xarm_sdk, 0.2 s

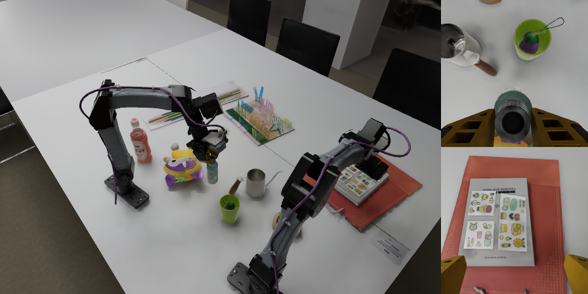R 520 -393 196, 64 -16 -75, -25 -97 0, 83. L 200 36 208, -2 -49 -87, -100 2 1, 26. Camera -357 -445 956, 57 45 -69, 62 -78 0
right.set_servo_cartesian([520.2, -392.9, 196.2, -179.7, -41.3, -14.5])
right.set_gripper_position(762)
left.set_servo_cartesian([199.8, 35.6, 208.4, 179.3, -29.2, -91.1])
left.set_gripper_position(240)

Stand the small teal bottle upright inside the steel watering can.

right.set_servo_cartesian([520.4, -393.0, 196.2, -179.7, -41.3, -14.6])
right.set_gripper_position(759)
left.set_servo_cartesian([230.9, 10.8, 233.1, 179.6, -29.7, -84.7])
left.set_gripper_position(138)
